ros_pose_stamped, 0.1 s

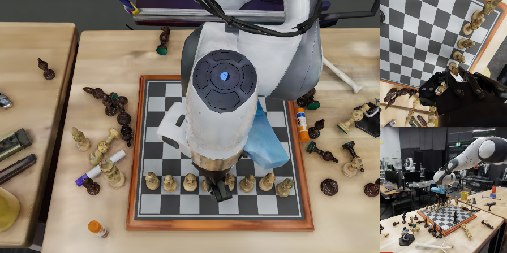R 659 -68 61, 0 0 -100, 95 30 0, 31. Camera 862 -104 693, -45 0 -89, 0 100 -1
pose: {position: {x: 0.6591, y: -0.0681, z: 0.0614}, orientation: {x: -0.592, y: -0.806, z: -0.002, w: 0.000}}
gripper: {position: 0.0306}

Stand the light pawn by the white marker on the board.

pose: {position: {x: 0.6610, y: -0.0687, z: 0.0636}, orientation: {x: -0.590, y: -0.808, z: -0.002, w: 0.000}}
gripper: {position: 0.0308}
